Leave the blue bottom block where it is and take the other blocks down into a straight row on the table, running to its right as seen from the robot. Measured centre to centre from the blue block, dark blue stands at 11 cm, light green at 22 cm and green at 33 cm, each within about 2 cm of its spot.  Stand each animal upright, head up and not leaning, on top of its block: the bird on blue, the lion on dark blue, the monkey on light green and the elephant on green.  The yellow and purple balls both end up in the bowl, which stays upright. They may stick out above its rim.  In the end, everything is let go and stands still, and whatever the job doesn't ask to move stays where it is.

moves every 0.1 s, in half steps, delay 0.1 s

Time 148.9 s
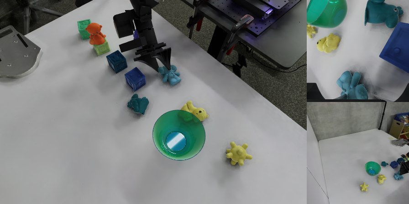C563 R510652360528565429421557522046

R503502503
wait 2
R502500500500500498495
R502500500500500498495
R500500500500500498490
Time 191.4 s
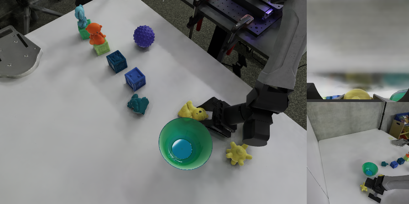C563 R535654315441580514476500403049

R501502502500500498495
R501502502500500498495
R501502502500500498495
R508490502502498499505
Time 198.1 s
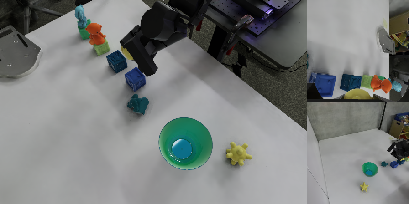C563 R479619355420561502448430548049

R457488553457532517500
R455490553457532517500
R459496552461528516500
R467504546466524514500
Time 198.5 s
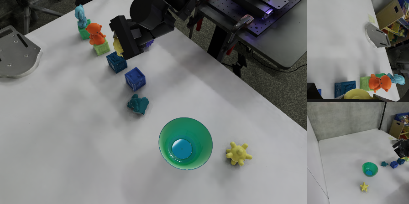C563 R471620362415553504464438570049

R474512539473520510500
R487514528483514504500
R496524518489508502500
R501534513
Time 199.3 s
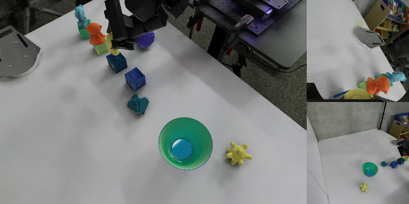C563 R465620366411546504478448583049

R506552516503502495500
R506542516
R506536516503502495500
R506532516503502495500
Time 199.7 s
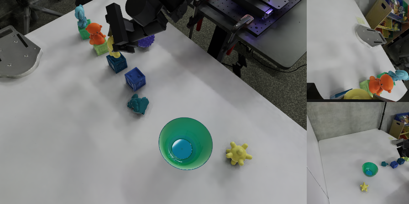C563 R466623366411546505477448582049

R505530514
R505530515
R505530515
R505526514
R504516511
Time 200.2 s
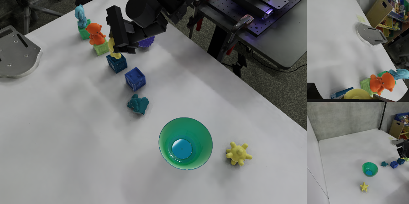C563 R466625367412547505477448582049

R501506506
hold
hold
hold
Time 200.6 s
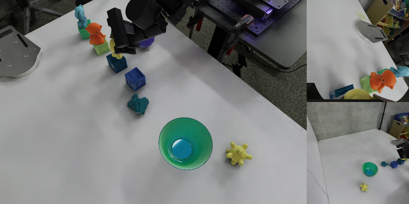C563 R466627368413548506477447582049

hold
R495506495504498501500
R492512492510496502500
R492514492510496502500
R492510492510496502500
R490498491507498504500
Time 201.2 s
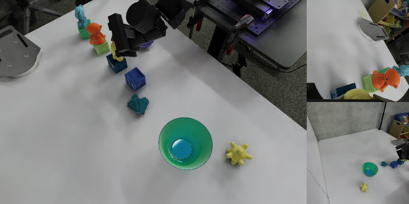C563 R467631368413549506476446581049

R488492491505498505500
R488492491503498505500
R489496493503498505500
R490500491
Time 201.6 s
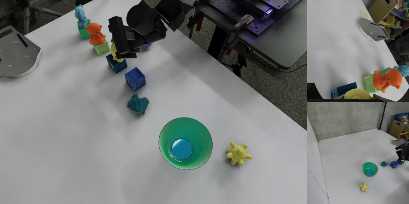C563 R466632368413548506476445580049

R492502492
R494502492
R494502492
R496502493
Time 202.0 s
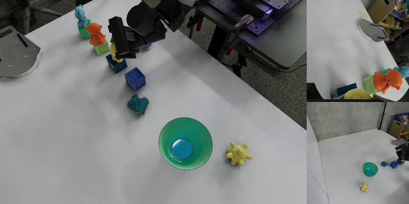C563 R466632368412547506476445580049

R496502493
R496502493
R495500495
R497502497
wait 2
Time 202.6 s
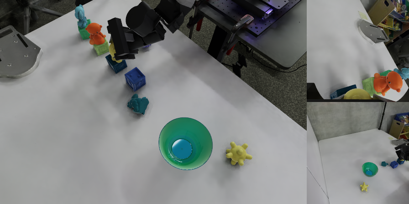C563 R465632368412546506476444579049

hold
hold
R502500500500502500524
R500498500500502500524
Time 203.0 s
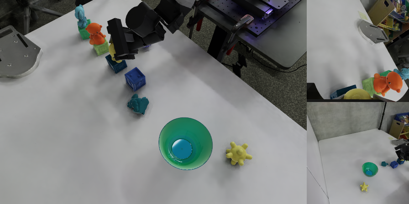C563 R465632368412546506476444579052

R500496500500502500517
R496482499
R497466495497500505500
R501460494496500507500
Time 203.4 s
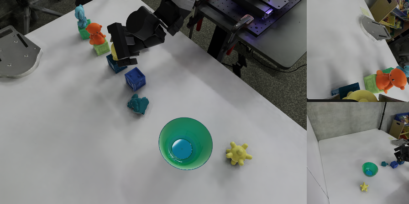C563 R466635368413549507475443578072

R514456495496500507500
R524450493496502507500
R537442492494502507500
R534424486492500508500
R529416482489500512500
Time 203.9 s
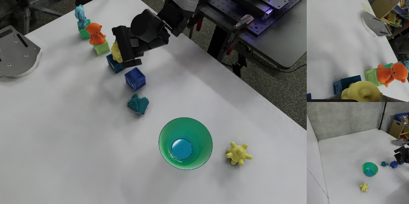C563 R470637369414550508473442577072

R520418484489502512500
R519426490491502510500
R516432494491502510500
R518434494491502510500
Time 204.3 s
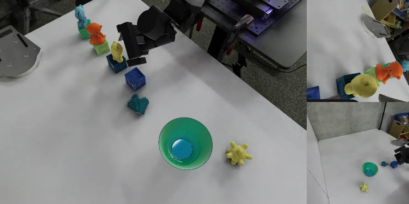C563 R474634368414550507473442577072

R514436493491502510500
R512434491489502510500
R512432491489502510500
R511434490489502510500
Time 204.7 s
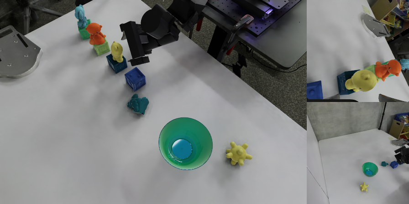C563 R476633368414550508473442577072

R506438491489502510500
R506444493491502510500
R505446495492502508500
R503444495492502508500
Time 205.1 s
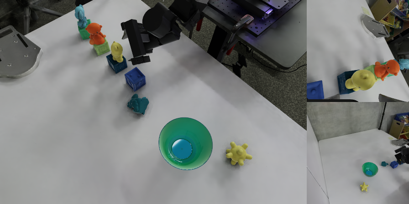C563 R477632368413549508473442577072

R502444492491502510500
R500448492491502510500
R499460494494502507500
R499478498
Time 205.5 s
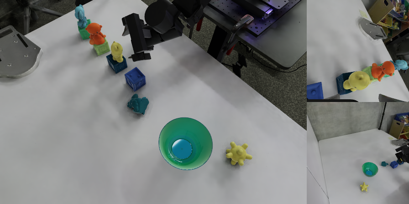C563 R477626367412547507476443578072

R500494500
hold
R500504502
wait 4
R507502471490506498500
R514500442479514495500
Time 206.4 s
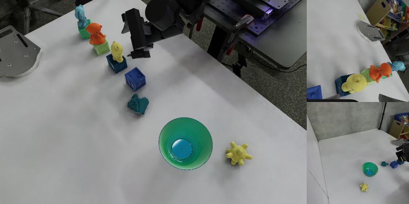C563 R478625367412547508477444579072

R505490437477514501500
R497486419468518507500
R504506423469524503500
R504520439475522500500
